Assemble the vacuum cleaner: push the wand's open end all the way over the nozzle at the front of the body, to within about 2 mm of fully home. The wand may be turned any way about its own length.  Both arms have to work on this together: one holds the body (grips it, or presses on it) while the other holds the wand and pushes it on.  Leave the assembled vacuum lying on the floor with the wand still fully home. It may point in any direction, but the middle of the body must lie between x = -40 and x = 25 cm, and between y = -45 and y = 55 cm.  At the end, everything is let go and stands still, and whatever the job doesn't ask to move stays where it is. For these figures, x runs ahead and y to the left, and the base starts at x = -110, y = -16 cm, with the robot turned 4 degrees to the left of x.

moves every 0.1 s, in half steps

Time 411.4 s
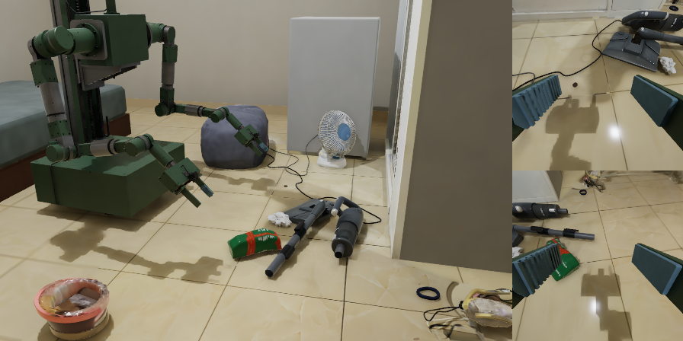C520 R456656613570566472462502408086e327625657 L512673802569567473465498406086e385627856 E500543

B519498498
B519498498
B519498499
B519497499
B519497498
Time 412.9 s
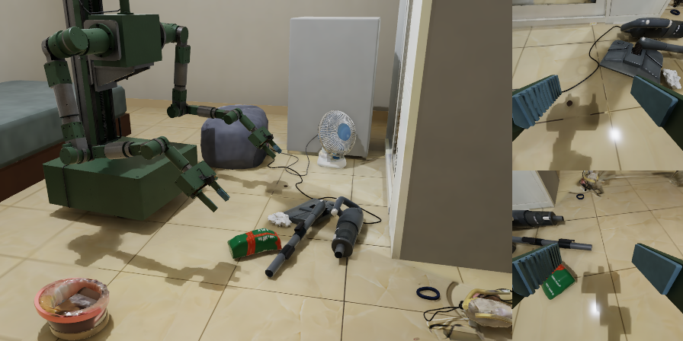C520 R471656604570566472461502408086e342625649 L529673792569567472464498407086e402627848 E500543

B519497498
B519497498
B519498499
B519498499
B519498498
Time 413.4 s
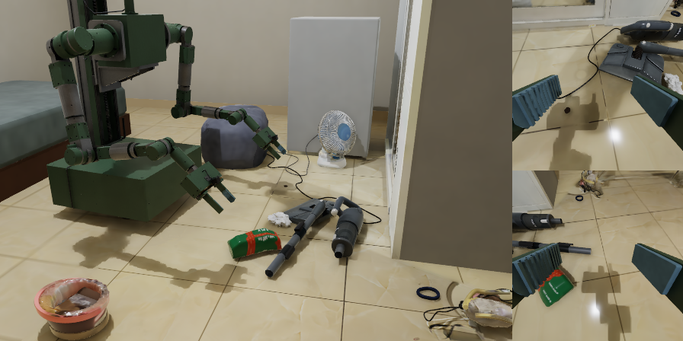C520 R476656601570566471461502408086e347625647 L534673789569567472464498407086e408627846 E500543

B519498498
B519498498
B519498498
B519498498
B519498499
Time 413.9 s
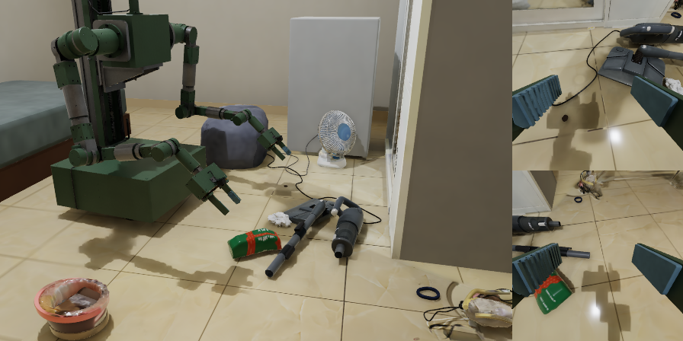C520 R481656598570566471460502408086e352625644 L540673786569567471463498407086e414627843 E500543

B519498499
B519498498
B519497498
B519497498
B519497498
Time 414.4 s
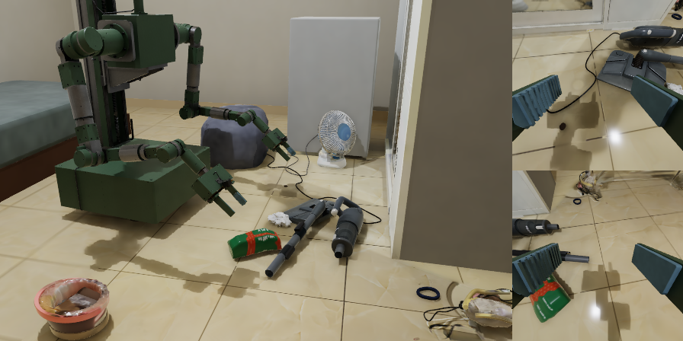C520 R486656595570566471460502408086e357625642 L545673783569567471463498407086e419627840 E500543

B519498498
B520498498
B519498499
B520498499
B519498498
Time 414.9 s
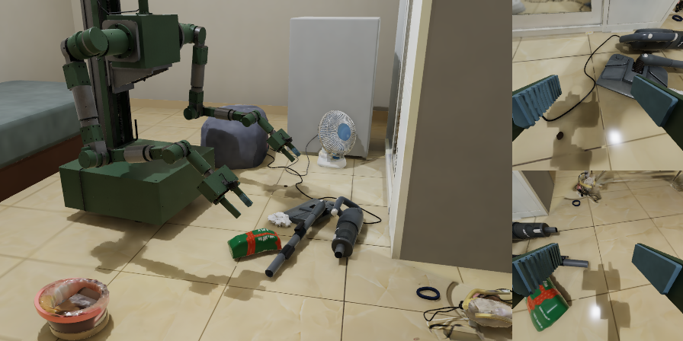C520 R491656592569566471460502409086e363625639 L551673779569567471462498407086e426627837 E500543

B519498498
B519498498
B519498498
B519498498
B519497499
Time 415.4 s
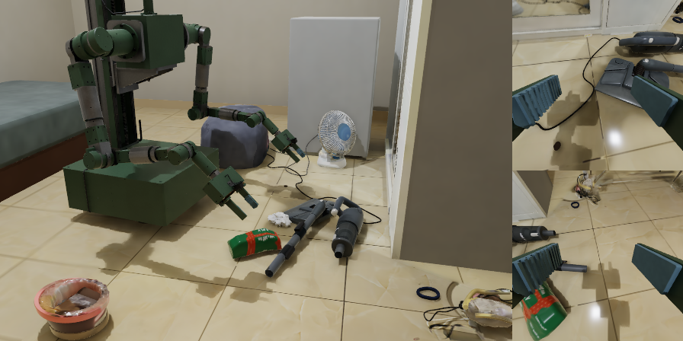C520 R496656589569566470459502409086e368625636 L557673776568567471462498407086e432627834 E500543

B519497499
B519497498
B519498498
B519498498
B519498498
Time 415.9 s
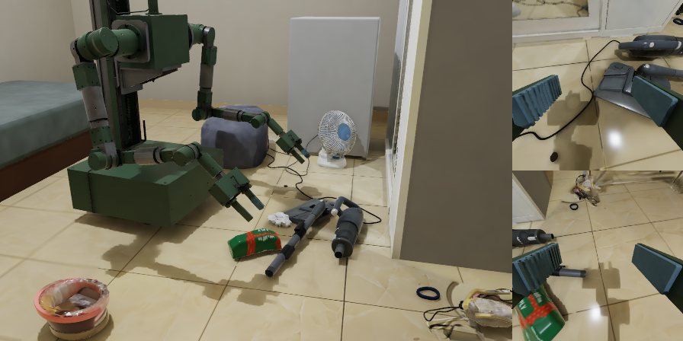C520 R501656586569566470459502409086e373625634 L563673772568567470462498408086e438627831 E500543

B519498498
B519498498
B519498499
B519498499
B519498498
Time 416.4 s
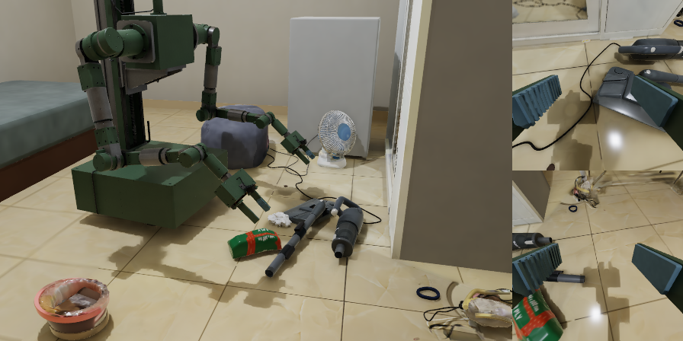C520 R506656583569566470459502409086e378625631 L568673769568567470461498408086e443627828 E500543

B519498498
B520498498
B520497498
B520497499
B519497499
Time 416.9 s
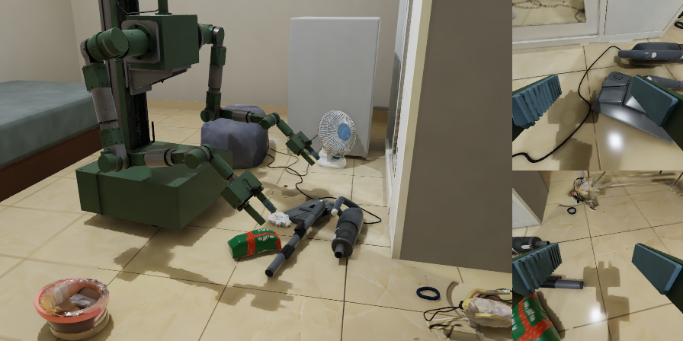C520 R511656579569566469458502409086e383625628 L574673766568567470461498408086e449627825 E500543

B519498498
B519498498
B519498498
B519498498
B519498499
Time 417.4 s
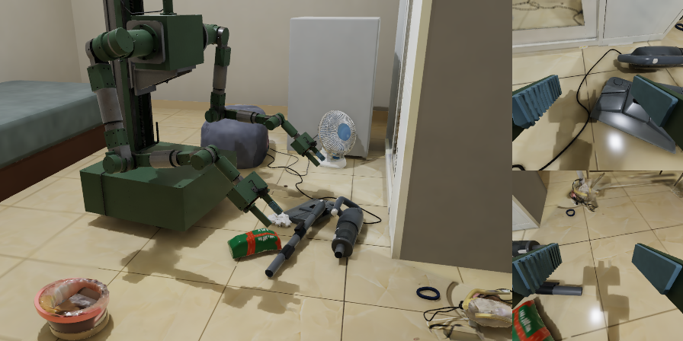C520 R516656576569566469458502409086e388625625 L580673762568567470461498408086e455627822 E500543

B519498499
B519498498
B519498498
B519498498
B519498498
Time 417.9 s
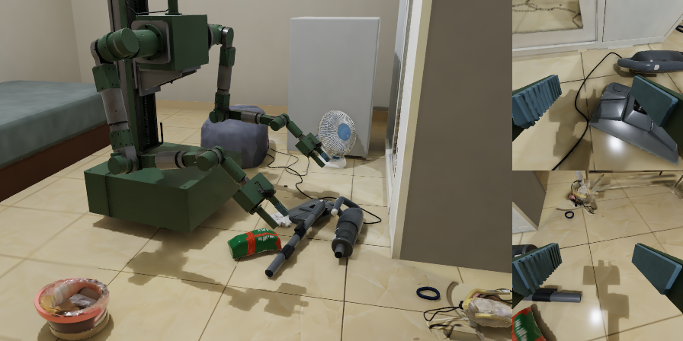C520 R521656573569566469458502409086e393625623 L585673759568567469460498408086e461627819 E500543

B519498498
B519497499
B519497499
B519497498
B519498498
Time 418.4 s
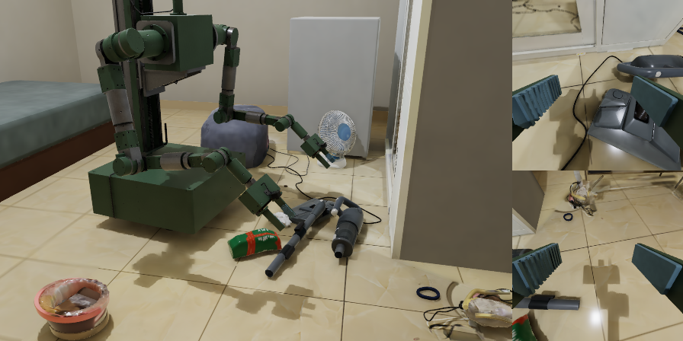C520 R526656570569566469457502410086e398625620 L591673755568567469460498408086e467627816 E500543

B519498498
B519498498
B519498498
B519498498
B514498499
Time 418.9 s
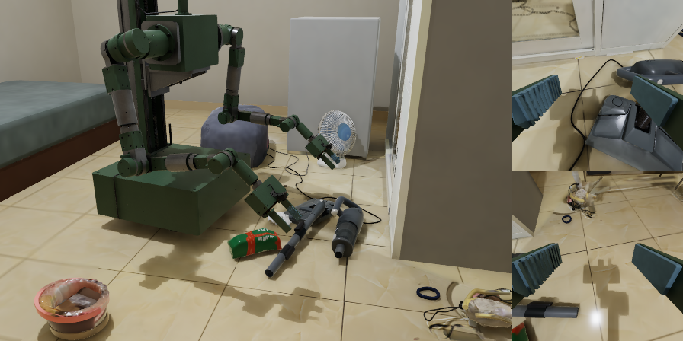C520 R530656566568566468457502410086e403625617 L596673752568567469460498409086e472627814 E500543

B509498499
B505499500
hold
hold
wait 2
R505506507500498500500e503500501
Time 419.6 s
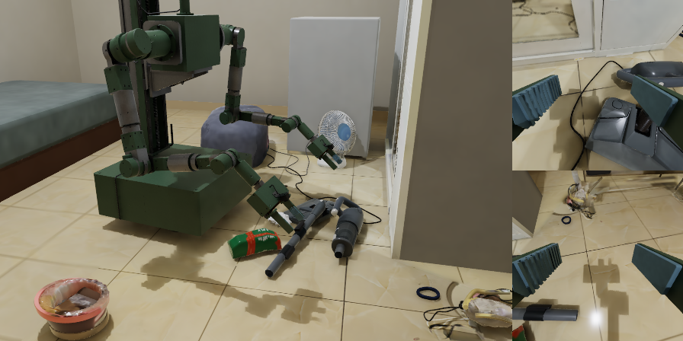C520 R532656566569566468457502410086e405625617 L597673751568567469460498409086e474627813 E500543

R518518527502492504500e513500505
R536534552503484507500e531498511
R556546583504474509500e544496516
R568554610505466511500e555494522
R576558635505462511500e564490527
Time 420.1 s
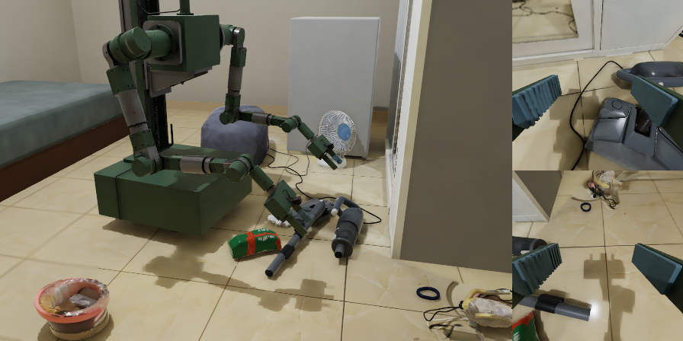C520 R544668585568572485477501403086e415623620 L597673751568567469459498409086e474627813 E500543

R580558657504456509500e572486530
R578556678504448509500e578482533
R573550691502444510500e583476536
R564540697501444508500e586470537
R552532698500442504500e582466538
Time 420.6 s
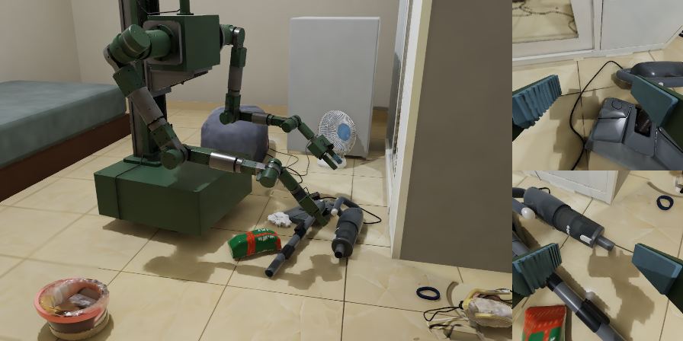C520 R561682633560578519527503404086e436617629 L598673751568567469459498409086e474627812 E500543

R537528693497440503500e580462539
R523522682495442502500e577458541
R511516665494444501500e570456539
R499512647493448499500e563456538
R491510624493454499500e555458535
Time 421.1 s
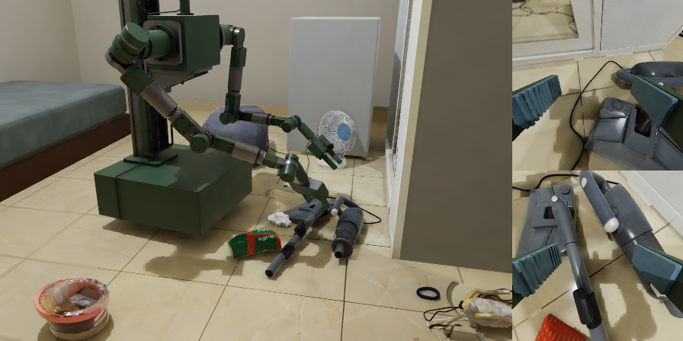C520 R564689677542581542572499430086e454607639 L598673751568567469460498409086e474627812 E500543

R486510602493458499500e548458534
R485508581493464499500e541462530
R486506558495472498500e530470524
R489502540496480500500e521478517
R493502523498490501500e512488508
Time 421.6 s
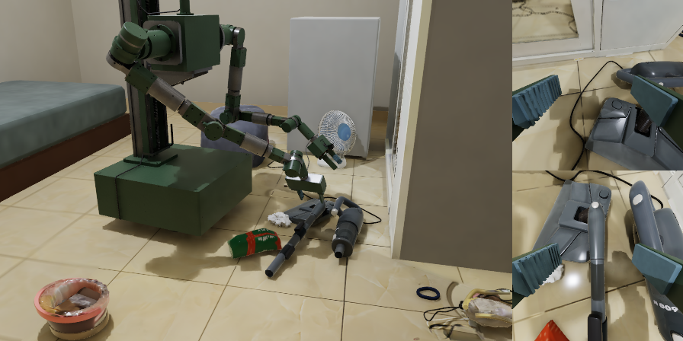C520 R560691694531583547587495452086e462599645 L598673751568567469460498409086e474627812 E500543

R500498509e503496503
hold
hold
hold
hold
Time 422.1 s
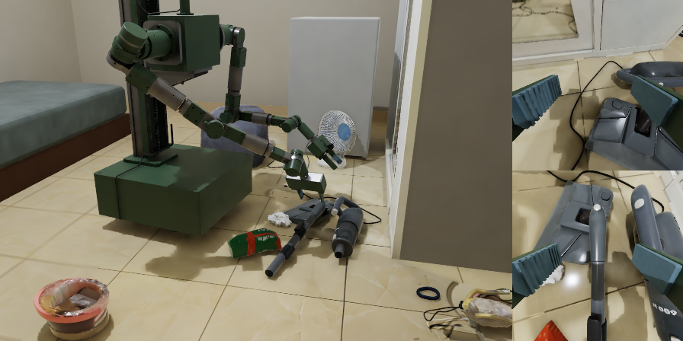C520 R560691694530583547588495453086e464597646 L598673751568567469460498409086e474627813 E500543

R502512504500500500474 L501488502
R505524507500500500474 L500478500
R508526508500500500488 L500472500
R510522507 L500472500
R510518509e511516506 L500472500
